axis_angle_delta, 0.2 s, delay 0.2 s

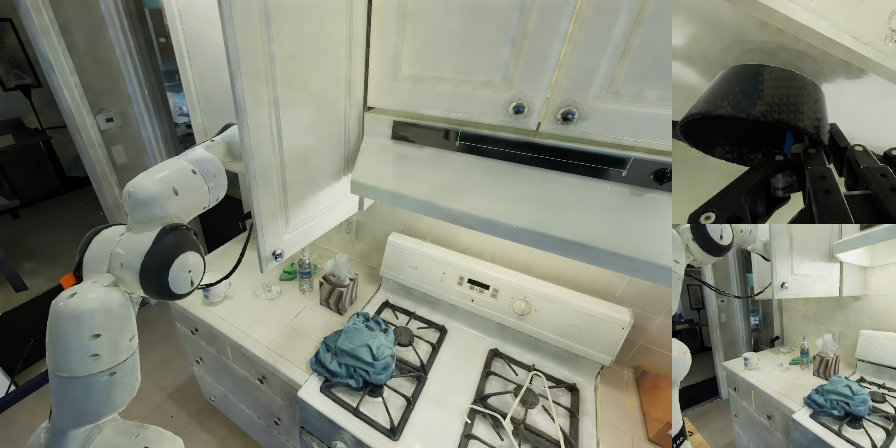R 807 90 527, 63 7 -77, -32 93 -18, 9. Camera -42 -447 956, 75 39 -54, 46 -89 0

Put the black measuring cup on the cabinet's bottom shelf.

position: 3.3 1.3 -1.3; rotation: 0.65 -0.10 0.76 1.6; gripper: 0.0
